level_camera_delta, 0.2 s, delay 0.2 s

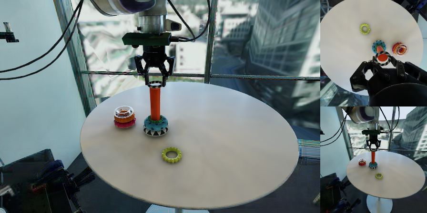R -22 215 583, -1 100 0, -95 -1 31, 61. Camera 420, -1 47 88, 100 3 0

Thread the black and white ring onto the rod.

R498516499500500500479
